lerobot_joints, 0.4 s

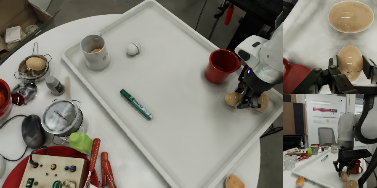R joints 25 41 -4 -136 14 176 58, 438 147 32, 0 0 -100, 76 65 0, 44. Camera 841 148 596, -30 -34 -89, -74 67 0
{"j1.pos": 25.5, "j2.pos": 41.2, "j3.pos": -4.1, "j4.pos": -135.6, "j5.pos": 14.2, "j6.pos": 176.2, "j7.pos": 58.0, "grip.pos": 50}

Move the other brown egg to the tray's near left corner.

{"j1.pos": 25.8, "j2.pos": 40.7, "j3.pos": -4.1, "j4.pos": -136.0, "j5.pos": 15.3, "j6.pos": 176.1, "j7.pos": 58.3, "grip.pos": 66}
